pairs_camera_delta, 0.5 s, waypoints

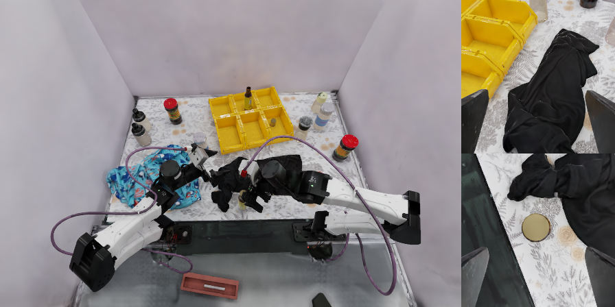R 70 135 802, -69 11 71, 35 -81 47, 89. L -37 29 835, 85 -46 27, 53 72 -45, 90. Camera 949, -3 -51 -86

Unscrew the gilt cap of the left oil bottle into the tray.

R: position x=-23 y=+15 z=+40 rotation rx=-0.3 ry=+0.3 rz=-0.4 grip=-27 | L: position x=+0 y=-1 z=-1 rotation rx=-0.1 ry=-0.5 rz=-0.2 grip=+1
